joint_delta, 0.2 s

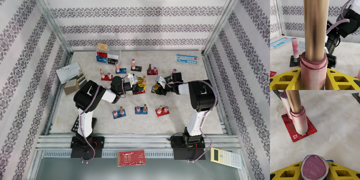R joints 8 110 48 9 -51 -44, 366 -126 34, 28 81 -51, 94 -33 -1, 24. L joints -33 116 48 70 46 -1, 335 -49 148, 21 -98 0, -98 -21 1, 24. Camera -174 0 957, 50 1 -87, 0 -100 -2

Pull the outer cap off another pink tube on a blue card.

R500503499512505500476 L500500500500500500476
